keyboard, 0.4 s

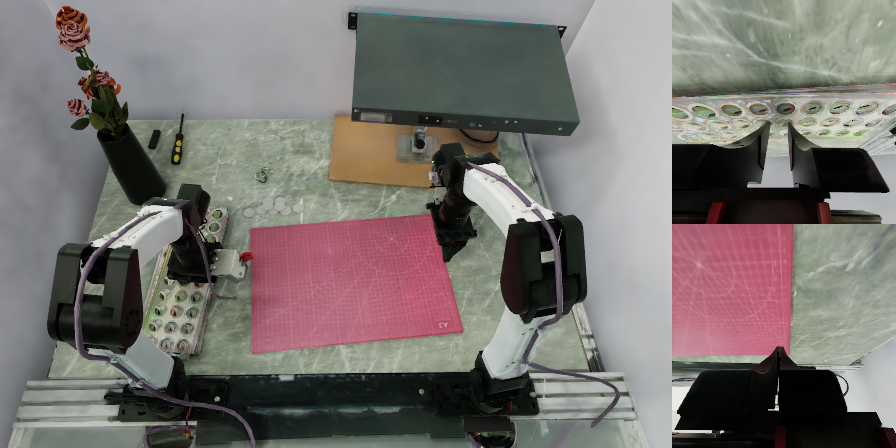R 253 872 457, 1 100 -1, 100 -1 10, 0. L -314 921 426, -1 100 -2, -10 -2 -100, 27. Camera 949, 1 85 52, 100 -1 0

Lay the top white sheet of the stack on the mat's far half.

L> a1 f3 w1 x1
